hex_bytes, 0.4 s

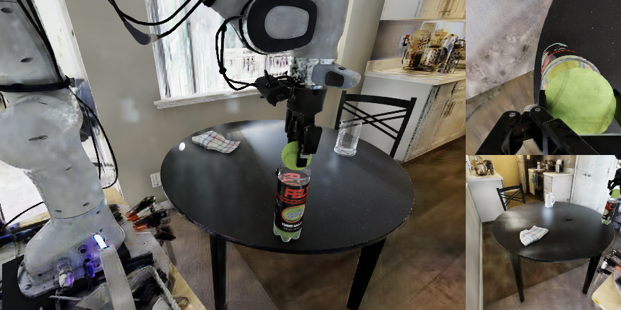R 147 253 468, -3 100 -1, -9 0 100, 66. Camera 503, -1 47 88, 100 1 0

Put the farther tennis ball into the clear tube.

8067FE8AA8067F67F0B3A
